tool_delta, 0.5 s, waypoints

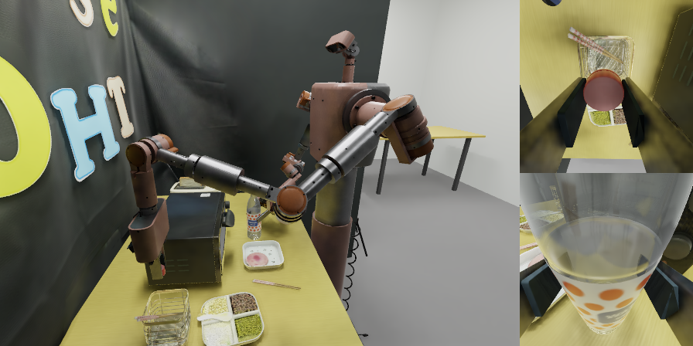R -24 546 953, -69 37 -62, -67 0 74, 58. L -247 433 500, 1 100 -1, -12 1 99, 29. Camera 652, 0 34 94, 100 0 0

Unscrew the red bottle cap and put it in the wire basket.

R500500500500500500497 L490504638500500500496
